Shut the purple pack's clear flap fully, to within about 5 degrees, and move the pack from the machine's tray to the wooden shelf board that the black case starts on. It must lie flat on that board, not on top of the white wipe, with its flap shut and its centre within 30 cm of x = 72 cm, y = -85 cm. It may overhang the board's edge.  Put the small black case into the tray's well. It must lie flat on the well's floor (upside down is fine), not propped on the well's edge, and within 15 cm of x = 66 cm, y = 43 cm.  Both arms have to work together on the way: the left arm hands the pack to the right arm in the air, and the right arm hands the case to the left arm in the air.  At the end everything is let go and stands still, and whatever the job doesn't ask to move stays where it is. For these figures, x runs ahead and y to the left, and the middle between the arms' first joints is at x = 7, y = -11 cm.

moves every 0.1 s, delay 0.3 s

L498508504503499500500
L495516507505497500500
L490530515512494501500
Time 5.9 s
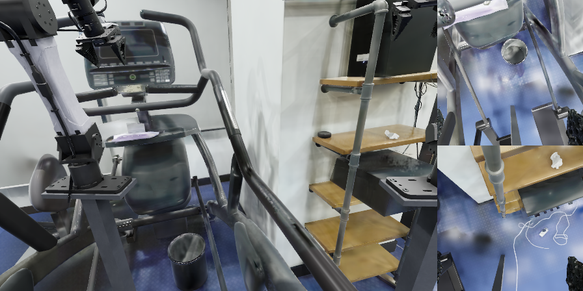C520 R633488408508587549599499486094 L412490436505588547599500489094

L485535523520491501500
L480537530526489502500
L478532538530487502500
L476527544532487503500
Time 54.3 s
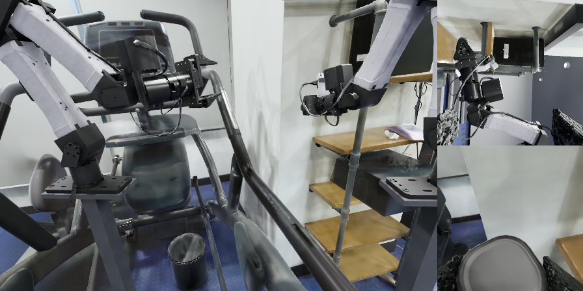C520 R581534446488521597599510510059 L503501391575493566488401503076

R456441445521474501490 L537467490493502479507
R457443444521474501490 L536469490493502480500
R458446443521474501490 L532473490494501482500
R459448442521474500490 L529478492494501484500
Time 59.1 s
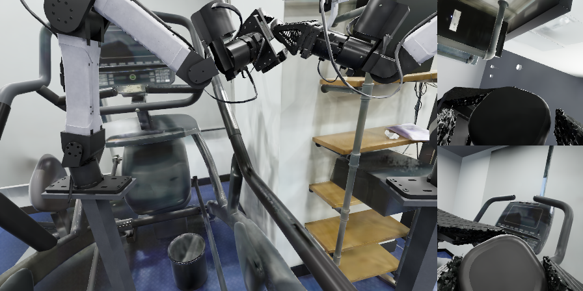C520 R540477395422459546557483581059 L540481395570474566454413515077

L499498500
L499498500
L499498500
L499498500500500499460
L499498500500500499460
L501499497499502498460
R498500499 L500499497499502498460
R498499499 L500499497499502498460
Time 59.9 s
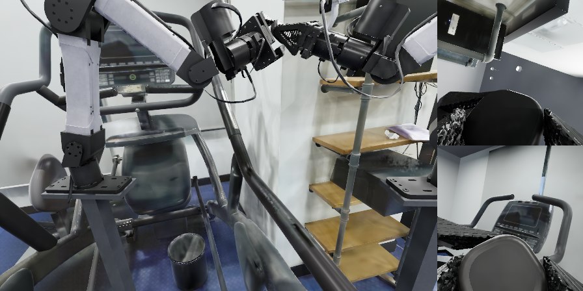C520 R540477395422459548557485581059 L540481397570473567454412513059

R498500499 L500499498
R498500499
R498499499
R498499499
R498499499
R498500499
R498499499
R498499499
R498499499
R498500499
R498500499
R498499499
R498500499
R498499499
R498500499501499499514
R498500499501499499514
R498500499501499499512
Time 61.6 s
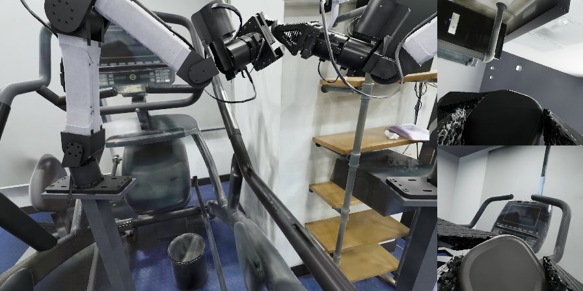C520 R540477395422459548557485580059 L540481397570473566454412513059

R498504502
R499506504495500499500 L499499500503498502490
R499506504495500499500 L499500500503498502490
R512513497495500499463 L498499500502498502490
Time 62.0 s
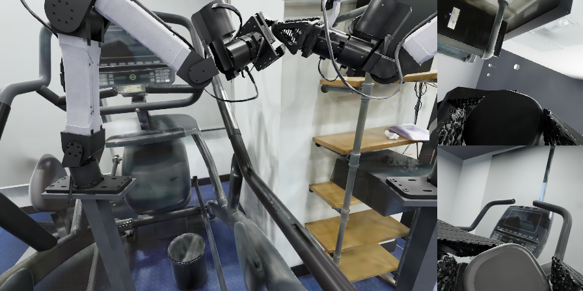C520 R540476394422457545557480580071 L540481396571473565451414517059

R526519488495500500463 L498500500502498502490
R537526479496499499511 L498500502502498502490
R545531474497499500511 L494496505501496500490
R540522481499500501520 L477492516500491500490
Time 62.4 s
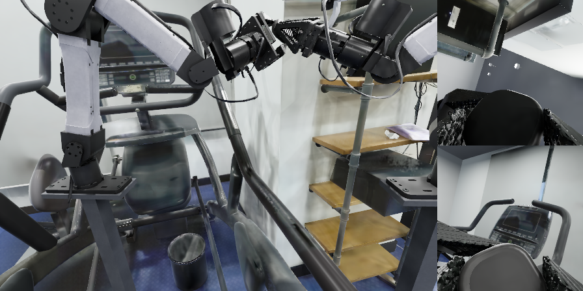C520 R542477393422458546557481580059 L541482395573473563453413517059

R528509486500499503512 L468502523501489506490
R515499491500499504506 L450517532504486516490
R510498495499499504500 L438528540506484523490
R508496496500500504500 L431538543507483528490
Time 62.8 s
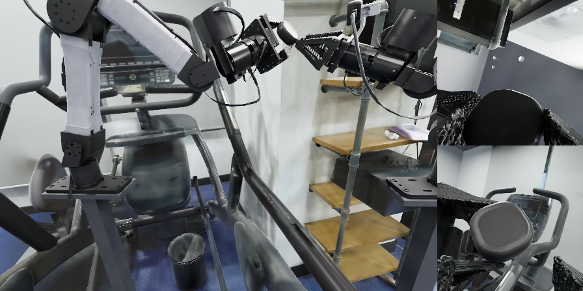C520 R553486387420462546556481581079 L540482393574473562455412516059

R508495497500500505500 L432544542507483531490
R509493497501501505500 L434550539507483534490
R510492497501501506500 L435554538507484535490
R509492497502501505500 L435557538507484536490
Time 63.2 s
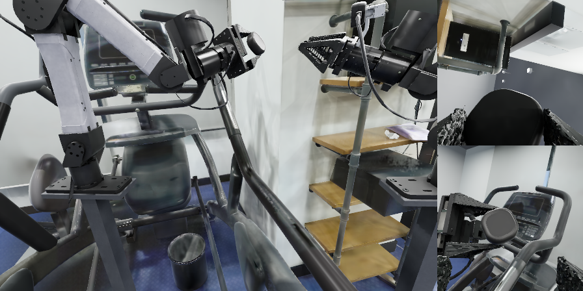C520 R553488386419464546555481582080 L519488404569481569468405505059

R507492498502501504500 L435558537506485537490
R504492498502500503500 L438559535505486538490
R503494498502500503500 L439560535504487539490
R502496499 L440563536503487540490
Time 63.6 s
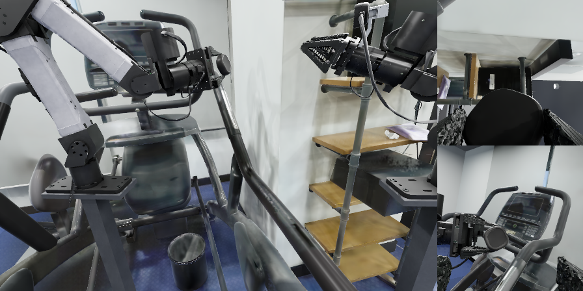C520 R554487386420462546555483582080 L498500416561493579494400495059

L441565536502487541490
L441565536501488541490
R499502501 L441561536500489540490
R499502501 L440558535499489540490
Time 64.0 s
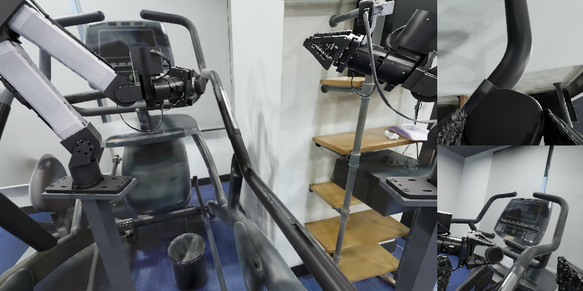C520 R555485385421458545556483581080 L479513429548506587526404492059

L440558534497490540490
L438554532497491539490
L437547531497491538490
L435541529498492537490
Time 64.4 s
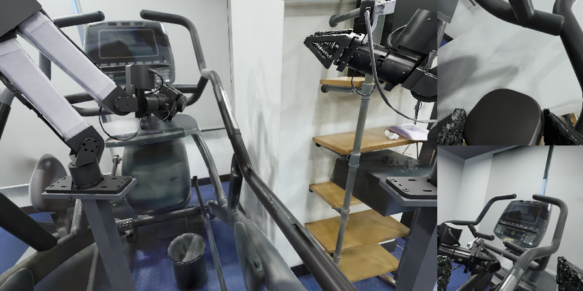C520 R555485385421458545556483581080 L459530442530521593559419499059

L435536528498492537490
L432531528498492537490
L431527528498492537490
L431520532499492536490
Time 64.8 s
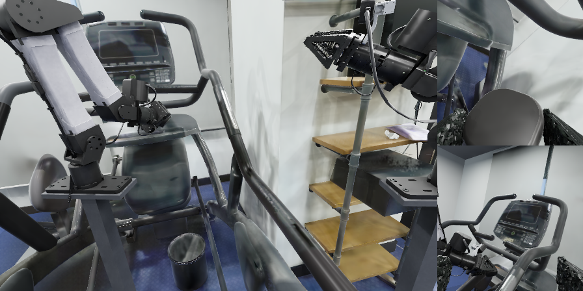C520 R555485385421458545556483581080 L438544452510533594583445511059

L431515536501493536490
L435515541503494533490
L440517545504495530490
L457517551507497522490
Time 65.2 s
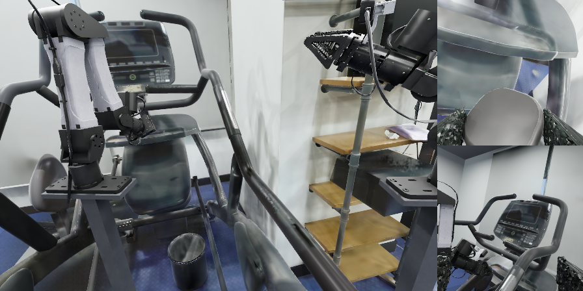C520 R555485385421458545556483581080 L415555461488539591595476522059

L470514554510498515490
L482509543510499509490
L486507530507498506490
L488504513504497504490
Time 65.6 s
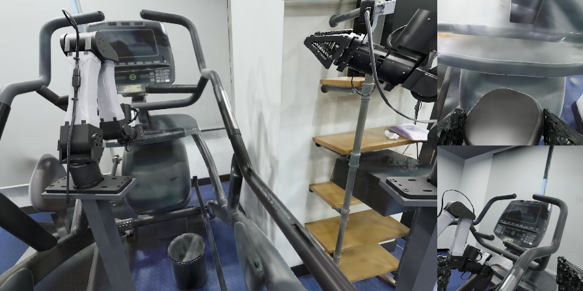C520 R555485385421458545556483581080 L400563478477531592597497525059

L490504504501497503490
L490506498499497502490
L490508497498496502490
L490509497498496501490
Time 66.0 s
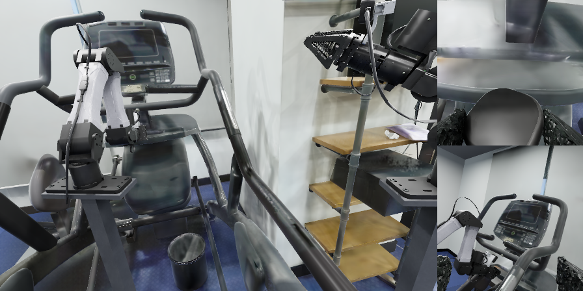C520 R555485385421458545556483581080 L399564486478523595597498523059

L490509497498496501490
L491508497498496501490
L493505498499497501490
L496502499
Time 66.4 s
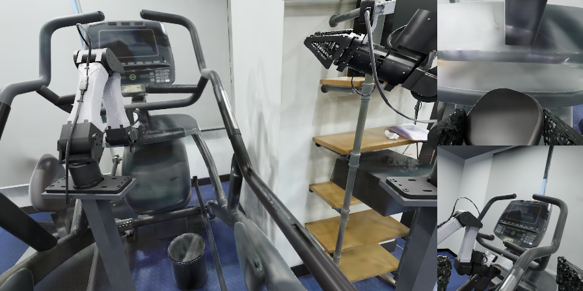C520 R555485385421458545556483581080 L399564486478523595597499523059

L497501500
L497500500
hold
hold
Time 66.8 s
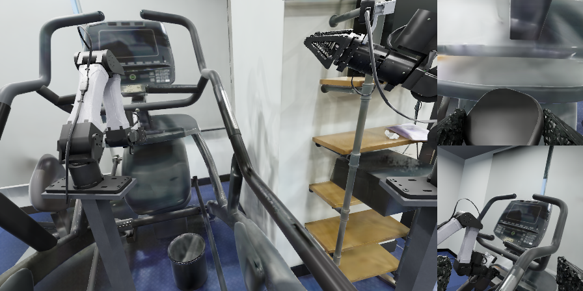C520 R555485385421458545556483581080 L398565485476524594597500525059

hold
hold
hold
L500500504
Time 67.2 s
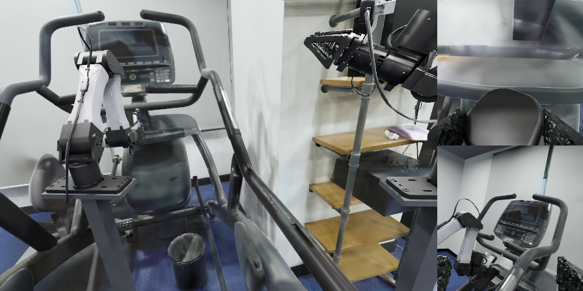C520 R555485385421458545556483581080 L397565485475523594597500526059

L499501509501500500490
L498502518503500501490
L497505523504500501490
L495505525504500501490
L494502524504500501490
L494500524505501502490
L495501524504501502490
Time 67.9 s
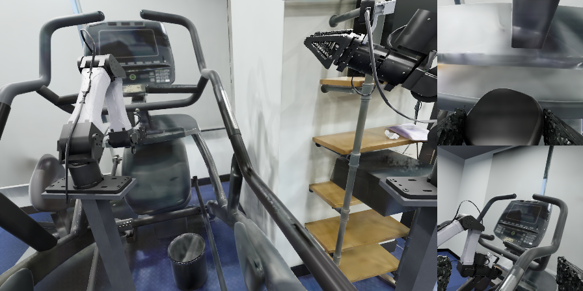C520 R555485385421458545556483581080 L396566493474519595597500526059

L496503523504502501490
L498503523503502501490
L498503524502502501490
L498504524
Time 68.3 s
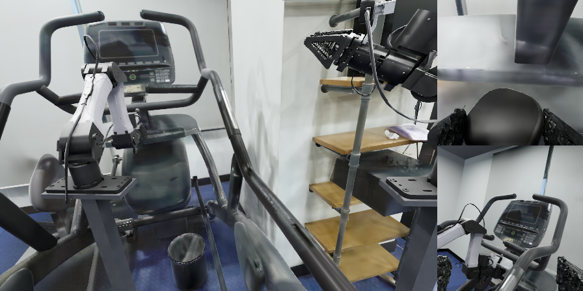C520 R555485385421458545556483581080 L393565501472512595596500528059

L498507524498503500490
L497508524496503500490
L499514521492503498490
L501518518489504498490
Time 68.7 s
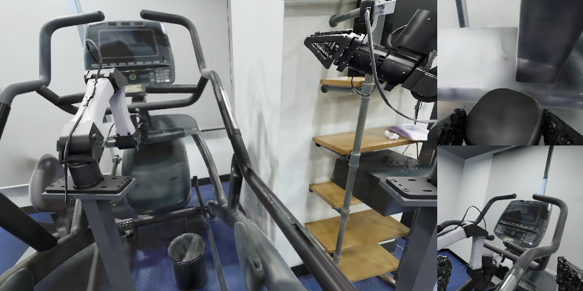C520 R555485385421458545556483581080 L390564509471506596596500529059

L503518513489504497490
L504517509490504497490
L505517504491503497490
L506517502492503497490
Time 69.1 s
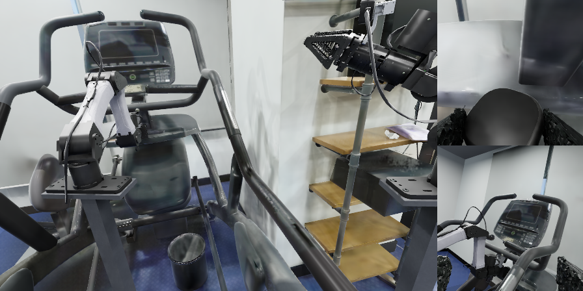C520 R555485385421458545556483581080 L389567513471511595596501529059

L507514501493503497490
L506511502495503497490
L506509501496503497490
L506508502496503498490
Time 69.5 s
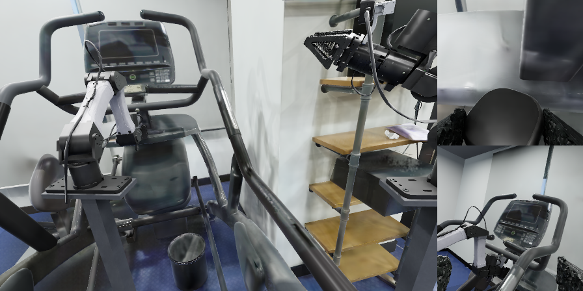C520 R555485385421458545556483581080 L388569515471515595596501529059

L506508501496503498490
L506508502496503498490
L506507501497503498490
L505504501498502498490
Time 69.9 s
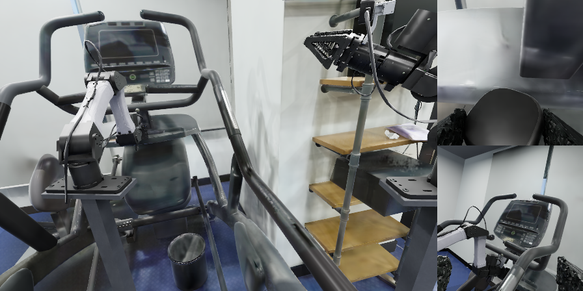C520 R555485385421458545556483581080 L388570515472517594596502529059

L504502501
L503501501
L502501500
hold
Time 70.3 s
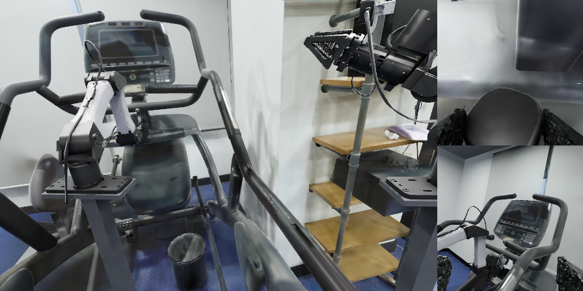C520 R555485385421458545556483581080 L389572515474519595596501527059

hold
L501500500500501500514
L501500500500501500514
L501500500500501500512
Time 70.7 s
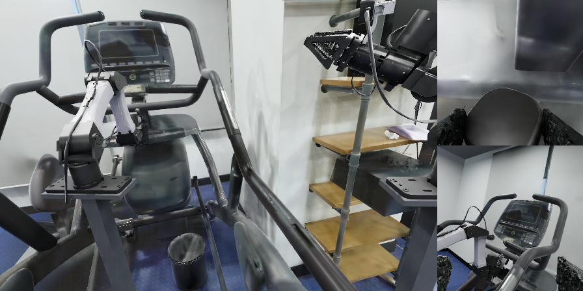C520 R555485385421458545556483581080 L389572515474519595596500527059

hold
hold
hold
L501497497501500501500
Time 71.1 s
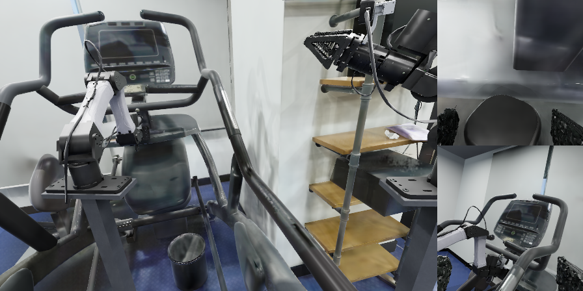C520 R555485385421458545556483581080 L390572515475519595597500526072

L501494495
L503489486504499502500
L506484477506499502500
L508482466506499502500
L509478461506499502500
L512475456503499501500
L514471453500499501500
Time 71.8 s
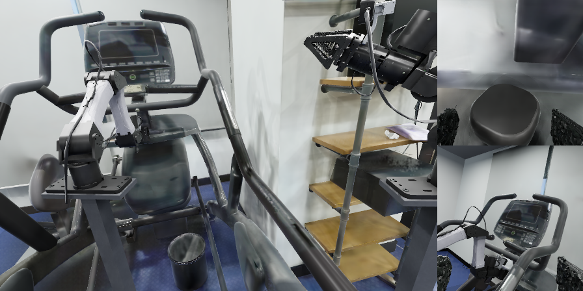C520 R555485385421458545556483581080 L391573509475519595597500526072

L514467455500499500500
L512464458501498500500
L507466470503497500500
L504472478503497500500
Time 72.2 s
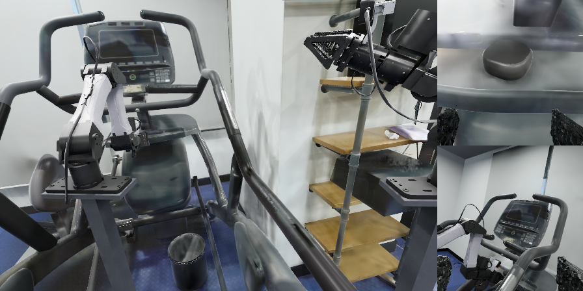C520 R555485385421458545556483581080 L396574491477529593597501524072

L500477490505496500500
L498481495505496500500
L498483498505496500500
L498483498505497500500
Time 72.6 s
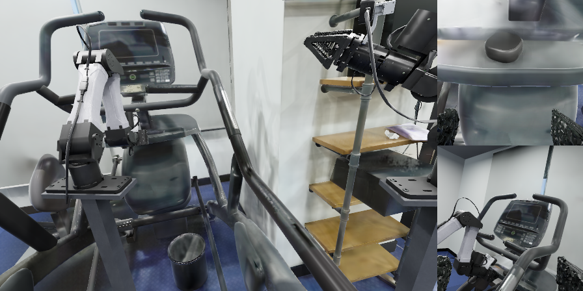C520 R555485385421458545556483581080 L398569483478532592597501523072

L498483498505497500500
L498483499505497501500
L498483501505497501500
L499487501505498500500
